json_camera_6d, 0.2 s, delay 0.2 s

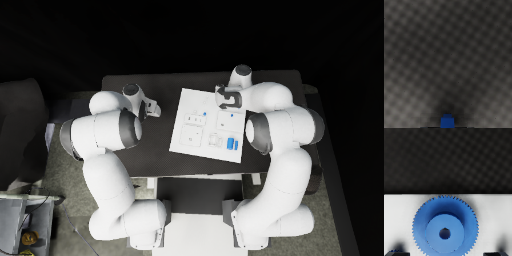R 223 -160 1240, -1 34 94, 98 17 -5, 52. L -268 -79 1244, 0 32 95, 98 17 -6, 9. Camera 1173, 0 -32 -95
{"right": {"position": [0.223, -0.160, 1.240], "rotation": [0.177, -0.927, 0.331, 0.984, 0.169, -0.055], "gripper": 0.052}, "left": {"position": [-0.268, -0.079, 1.244], "rotation": [0.183, -0.931, 0.315, 0.983, 0.173, -0.061], "gripper": 0.009}}

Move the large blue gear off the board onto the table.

{"right": {"position": [0.223, -0.167, 1.261], "rotation": [0.172, -0.934, 0.313, 0.985, 0.165, -0.052], "gripper": 0.052}, "left": {"position": [-0.268, -0.079, 1.244], "rotation": [0.184, -0.931, 0.315, 0.983, 0.174, -0.061], "gripper": 0.000}}
